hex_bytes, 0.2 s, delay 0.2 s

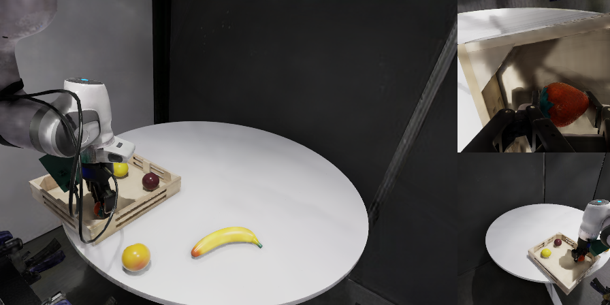R -276 510 574, 1 100 2, -70 -1 71, 47. Camera 532, 5 46 88, 99 -12 0

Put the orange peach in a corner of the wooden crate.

802801804800800800202
